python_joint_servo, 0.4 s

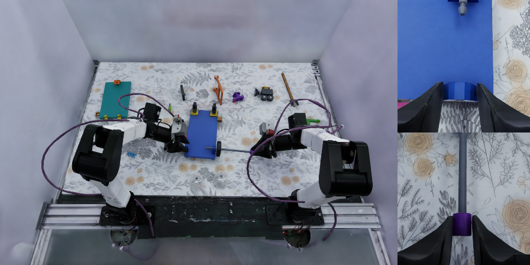R joints -2 85 38 -34 -66 -80, 232 -173 62, 9 91 -41, 99 -10 -1, 17. L joints -16 96 47 -20 63 65, 259 92 57, -7 -90 -42, -100 8 1, 31. Camera -194 36 937, 50 1 -86, 0 -100 -1
right.servo_j([-0.037, 1.478, 0.655, -0.601, -1.156, -1.404])
right.gripper.move(0.017)
left.servo_j([-0.275, 1.669, 0.820, -0.348, 1.098, 1.136])
left.gripper.move(0.031)

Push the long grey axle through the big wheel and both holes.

right.servo_j([0.023, 1.455, 0.641, -0.499, -1.144, -1.275])
right.gripper.move(0.000)
left.gripper.move(0.000)
